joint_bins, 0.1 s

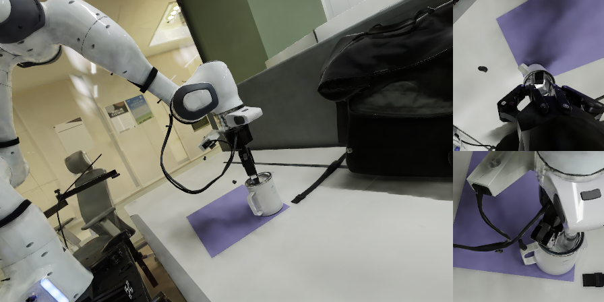R joints -12 26 -4 -123 5 147 15, 542 -158 106, -2 1 -100, 58 81 0, 33. Camera 189 -700 352, 48 85 -20, 76 -52 -39

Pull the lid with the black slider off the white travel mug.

128 126 128 127 128 127 128 0
